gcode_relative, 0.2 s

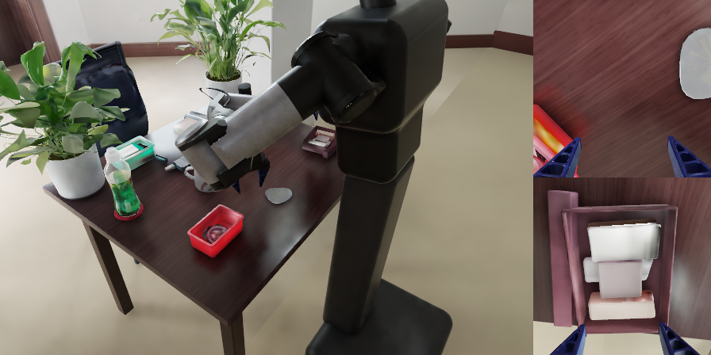R 280 -329 104, 0 1 -100, 99 14 0, 54. L 264 145 98, 3 -12 -99, -53 -84 8, 66. Camera -315 841 843, 47 -63 -62, -81 -59 0

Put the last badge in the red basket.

T1 G91 G1 X0.0 Y0.0 Z0.0 A0.0 B0.0 C0.0 S53.2
T2 G91 G1 X-10.6 Y-54.4 Z9.4 A2.3 B0.8 C-12.1 S66.3
